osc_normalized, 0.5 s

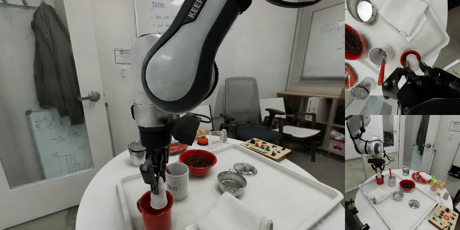R 542 312 146, -1 0 -100, -71 71 0, 37. Camera 225 436 415, 85 -46 -25, -48 -88 -3

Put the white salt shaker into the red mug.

[-0.001, 0.002, -0.189, 0.000, 0.000, 0.000, 1.00]
